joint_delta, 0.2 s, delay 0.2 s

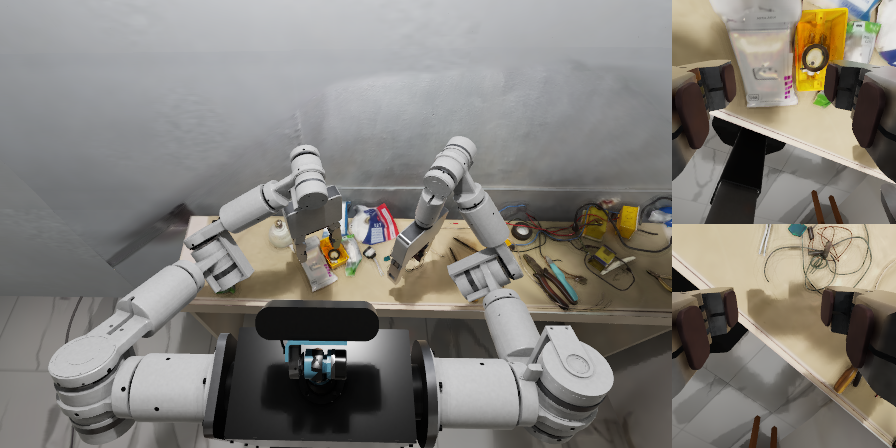R joints 160 -91 54 84 -129 134 13, 410 -222 117, 3 2 -100, 67 -75 1, 95. L joints -148 -110 148 -80 -47 119 -104, 468 48 118, 0 -1 -100, 40 -92 1, 99. Camera -114 -38 1245, 51 3 -86, 2 -100 -2

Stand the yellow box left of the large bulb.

R489542530541521547459506 L449450536636480412476499
